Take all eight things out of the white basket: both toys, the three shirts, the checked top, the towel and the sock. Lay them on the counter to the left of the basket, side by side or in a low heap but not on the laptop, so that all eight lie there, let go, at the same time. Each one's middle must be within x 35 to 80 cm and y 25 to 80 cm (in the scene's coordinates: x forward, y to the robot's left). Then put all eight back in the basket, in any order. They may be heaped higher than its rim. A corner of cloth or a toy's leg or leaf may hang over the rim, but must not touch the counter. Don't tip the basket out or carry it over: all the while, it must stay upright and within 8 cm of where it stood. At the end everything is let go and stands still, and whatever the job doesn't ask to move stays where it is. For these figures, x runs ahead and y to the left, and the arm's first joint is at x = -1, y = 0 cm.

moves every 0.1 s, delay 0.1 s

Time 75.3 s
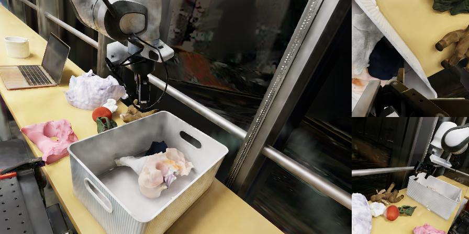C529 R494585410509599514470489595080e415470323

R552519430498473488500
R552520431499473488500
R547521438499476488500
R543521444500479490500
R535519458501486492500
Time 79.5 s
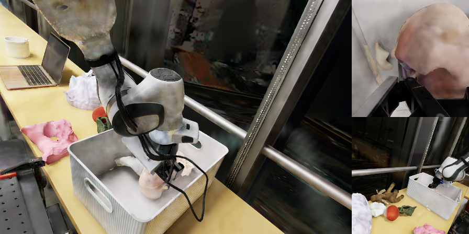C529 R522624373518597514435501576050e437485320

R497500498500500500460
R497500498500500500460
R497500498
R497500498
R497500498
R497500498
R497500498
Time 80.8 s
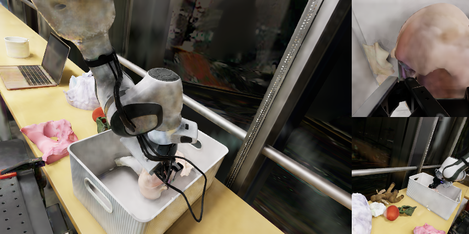C529 R521623372518597514435501576050e435483319

R477416483
R471405488500499502490
R468400495500498502490
R461402510500492501490
R455405523500486501490
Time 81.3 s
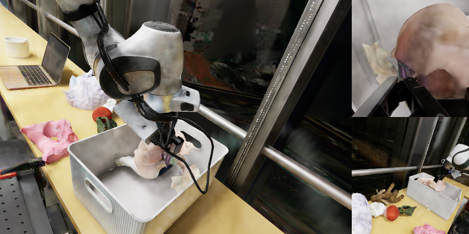C529 R515597370518597515434501575050e421468311

R442419536500476501490
R434431544500469500490
R426452550500463500490
R421468554501460501490
R419483557502458502490
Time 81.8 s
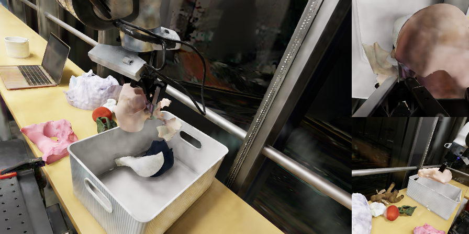C529 R493572384514597518414503551050e403457304

R420492558502458502490
R422498559502458502490
R424500560502458502490
R425502561503458502490
R426505563503458503490
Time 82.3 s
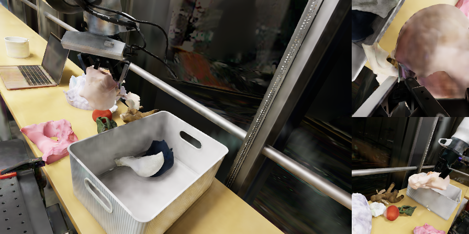C529 R462572404503598522400502501050e396456306

R427508565503458503490
R429509569503458504490
R430510573502458505490
R430510575502459505490
R431513576502459505490
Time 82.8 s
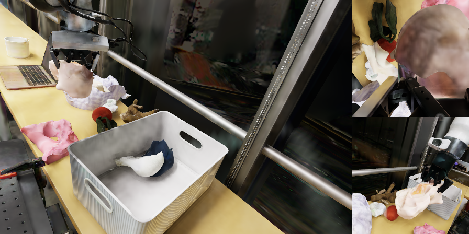C529 R432578423491598520413502451050e397459314

R432516576502459504490
R433521575502459504490
R434524575501459504490
R434530572501462504490
R434534571501465504490
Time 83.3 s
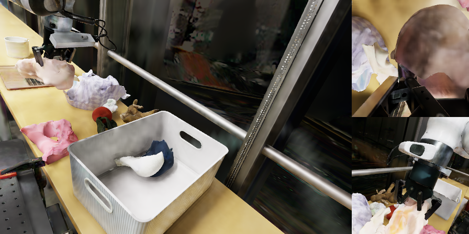C529 R403587444481598512447501415050e401469330

R437544565501477504490
R440551559501487504490
R454560547501494504490
R468565540501499503490
R487556532502501502490
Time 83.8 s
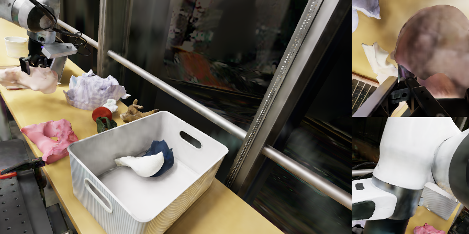C529 R379606458477597506470498405050e401486348

R500545527503502501490
R506529524503502501490
R507518522503502501490
R505510521503501501490
R503506520503501500490
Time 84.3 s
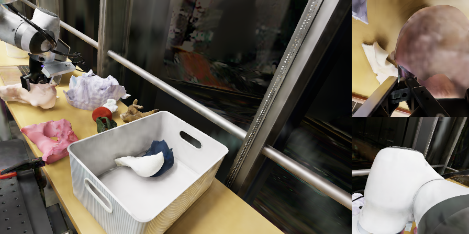C529 R377622460476597505469497405050e401497356

R502503520503501500490
R502502518
R502501518503500500525
R502501517502500500525
R502501517502500500525
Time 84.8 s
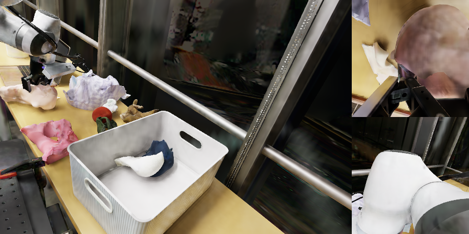C529 R377623461476597506469498405053e401498356

R502500517502501500518
R502500515502501500508
R501500511
R501499507
R500499503
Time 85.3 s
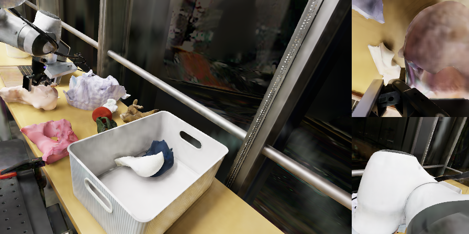C529 R377624464476597507469500405075e401500358

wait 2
R499498498
R499498498
R499499498
R499498498
R499499498
R500499498
R500499498
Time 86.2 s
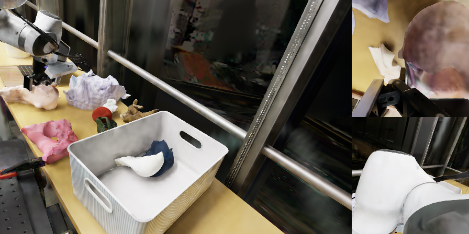C529 R377624466476597508468500405075e400500358

R500499498
R501478498
R502457497
R506431493
R510413487
R524410473
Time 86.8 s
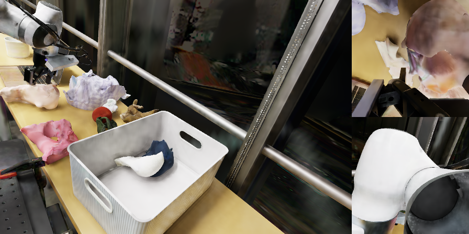C529 R378613468476597509467501405075e400495355

R537415460
R555435445498500500500
R566452435
R572470429498500500500
R572480427
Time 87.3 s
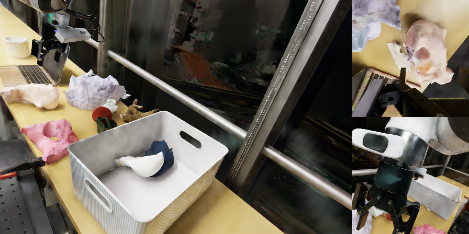C529 R392586460476597510466501406075e402479342

R570487427498500499500
R567489429
R565491430499500499500
R566492432499500499500
R567494432
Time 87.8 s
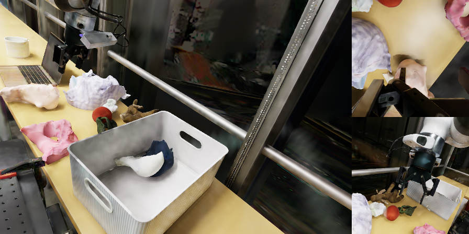C529 R425580436477597510463501407075e407468325

R568496433498500499500
R568499434499500499495
R567501436499501499495
R566504437
R565506438
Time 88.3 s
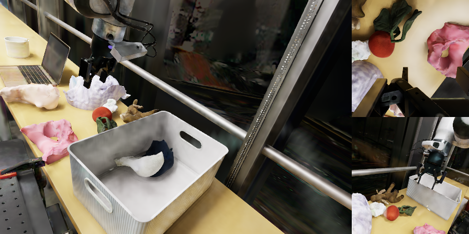C529 R454579415479597510460501409070e410464316

R565510440499500500500
R565514441
R563522445499500501500
R562529448
R556538457499499501500
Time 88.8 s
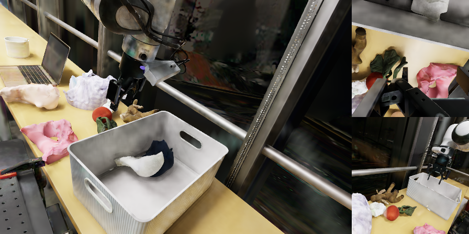C529 R480582392481598510457501410070e415465311

R552543465
R542542476
R535540484
R525529492
R518519496500497498500
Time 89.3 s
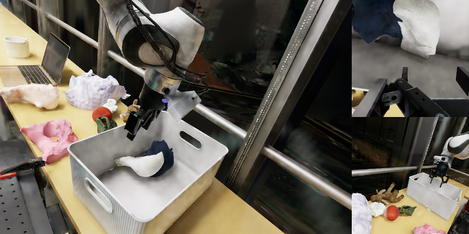C529 R495595379478597510455499411070e425470311

R513511499500497498500
R511506499499497498500
R509505498499498498500
R508505498499498498500
R507506497499498498500
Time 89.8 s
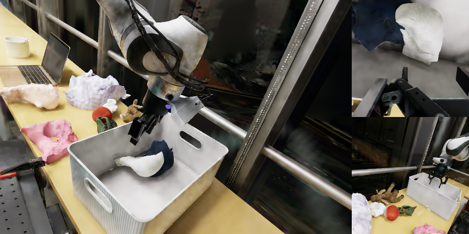C529 R497597379478597511455500410070e427472311

R507506497499498498500
R506506498
R505505500
R503503501
R501501502
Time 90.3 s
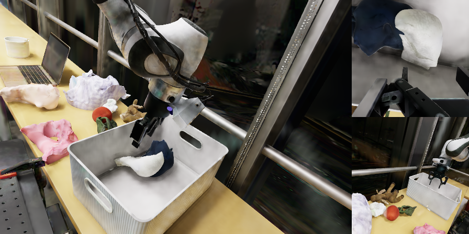C529 R499599378480598509457500410070e428473311

hold
hold
hold
hold
hold
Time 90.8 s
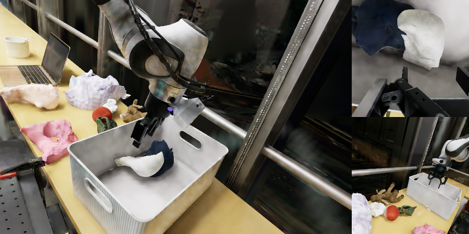C529 R499599379480597510457500410070e429474311

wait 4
R498520499499501499500
R498541499499502497500
R497558498498502496500
R494568498498502496500
R494560499498502498500
R496549500
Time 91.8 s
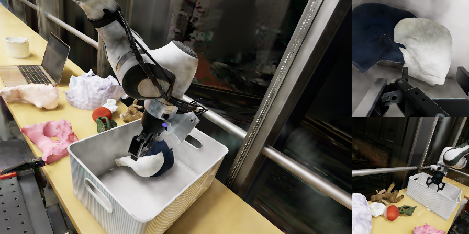C529 R499614379483598510456502410070e433478313

R499530499
R501516499
R503506500
R503502500
R503501500
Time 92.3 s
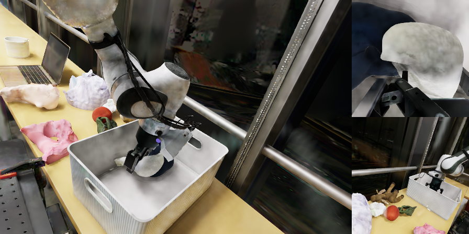C529 R497624379483598510455501410070e437483315

R502502500
R502501500498500499460
R502501500498500499460
R501501500498500499460
R501501500499500499460
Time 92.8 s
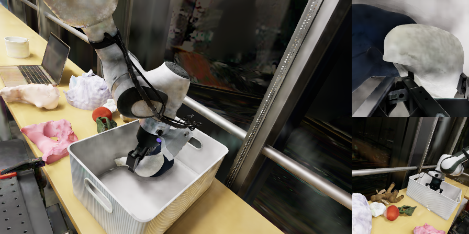C529 R498624379484598509456501410051e437483316

R500501499499500500460
R499501498500500500460
R499501498500500500460
R499501498
R499501498
R499501498
R499501498
R499501498
R499501498
R499501498
R499501498
R499481498
R499461499
R499434499
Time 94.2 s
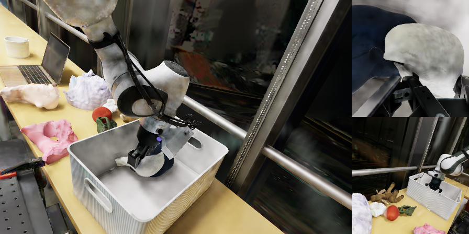C529 R499623379485598509455501410045e436482316

R496410498
R493393498
R490386498
R483389501500502503490
R477396505501503503490
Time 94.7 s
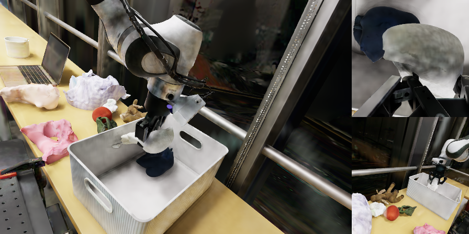C529 R501595379487599508456501410045e426471311

R461412515502510504490
R447426524502517504490
R429447533502528504490
R415462537502536504490
R409478537502540504490
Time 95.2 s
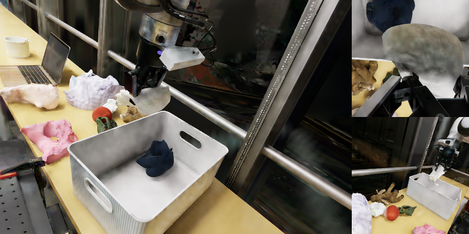C529 R489568385488599510438501421045e410461306

R412488535503541502490
R416498532503541501490
R420504530503541500490
R421509529504541500490
R422512530504541500490
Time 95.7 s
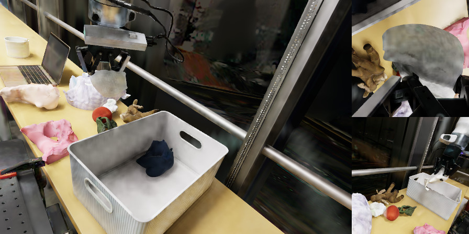C529 R459568400493598516408500462045e395456304

R423516530504541500490
R425518530503540500490
R430521528502539499490
R451514520502528499490
R455516522502527500490
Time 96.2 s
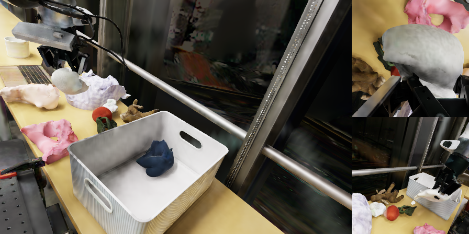C529 R431576412503598520401500511045e389455305

R470512518502520500490
R465518522502523500490
R469516520502519501490
R460521524502522501490
R465517522501518501490
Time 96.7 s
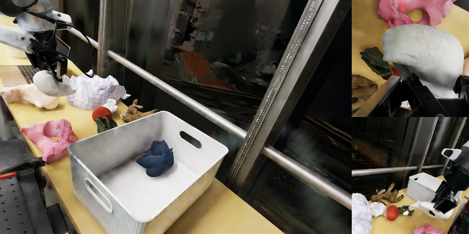C529 R417584417509598519408501539045e390456309

R458525528501521501490
R469519525501516501490
R462530531502519500490
R461543533501514500490
R457557535501508500490
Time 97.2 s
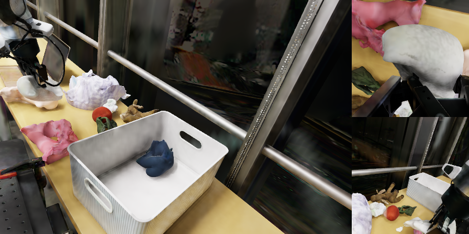C529 R404592421513598517418501557045e392459317

R465565531501503501490
R477566526
R493552521
R502536518
R504522517
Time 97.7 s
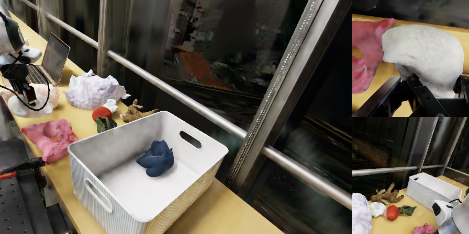C529 R391617426513598516421500562045e396471336

R504514516
R502509515
R500507514
R500503513
R500500513
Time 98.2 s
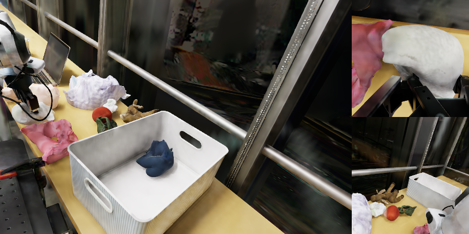C529 R392624427513598516422500562045e397476341

R500499512501500499525
R500498511501500499525
R500498511501500499525
R500498511501500499517
R500498509501500499508
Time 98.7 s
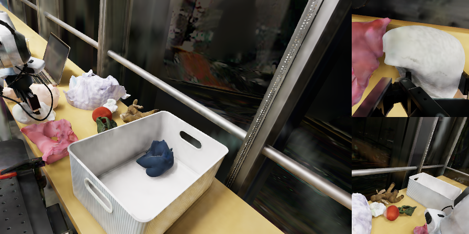C529 R392624428513598517422500562066e396477342

R501499506
R501499502
hold
R502499499
R501499498
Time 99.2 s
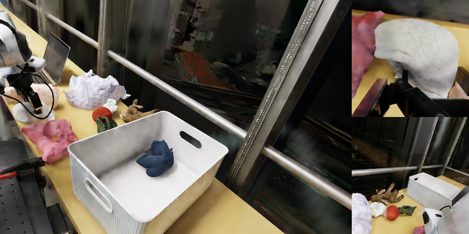C529 R392624431514597518422500562069e396477343

R501499498
R501499498
R501499498
R501499498
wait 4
R502478499
R505457498
R518433493
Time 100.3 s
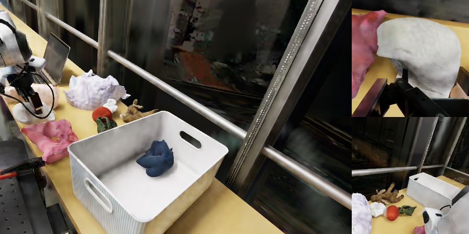C529 R392622431515597518422500562069e396476341

R531416486
R552418474499498501500
R568427464499496501500
R578444458499495500500
R581457457499495500500
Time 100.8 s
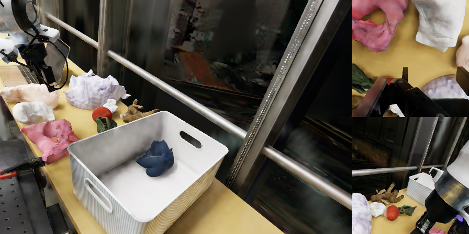C529 R409595430515597519422500563069e396464325

R581467459500495501506
R579472462500494501506
R579474464500494501507
R580476466500494501500
R582478467501495501506
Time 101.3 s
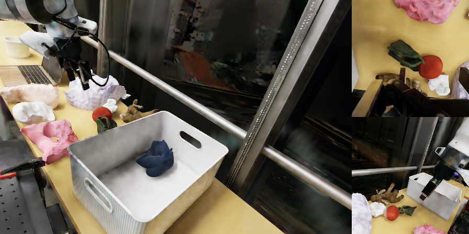C529 R441582417515597519420501560077e397458312

R585479470501495501500
R587483472501495501507
R588487474501494501500
R589497477502494501500
R590507479502494502500
